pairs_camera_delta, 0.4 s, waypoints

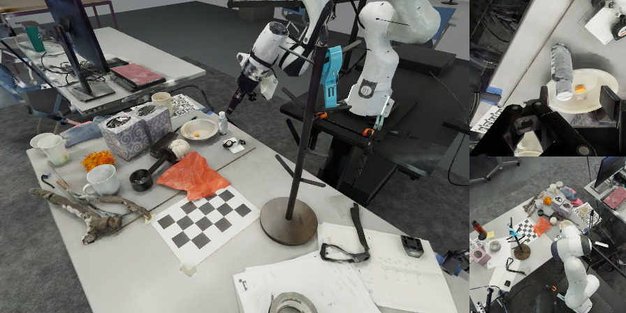R -13 -193 1050, -44 60 66, -29 60 -74, 61. Camera 657, 0 -77 -64

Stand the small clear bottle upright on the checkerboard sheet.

position x=-44 y=+47 z=+64 rotation rx=+0.3 ry=-0.3 rz=+0.1
